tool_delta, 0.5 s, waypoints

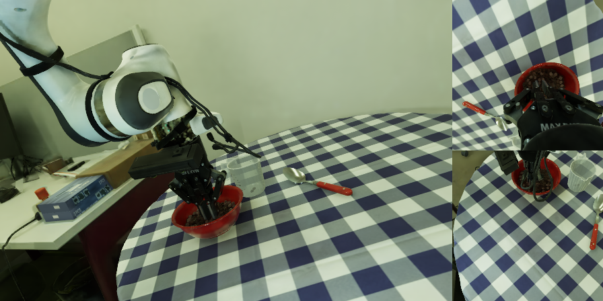R -135 299 569, 0 100 0, -94 0 35, 16. Camera 348, -10 30 95, 95 32 0

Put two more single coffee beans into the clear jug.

R502499506500499501501
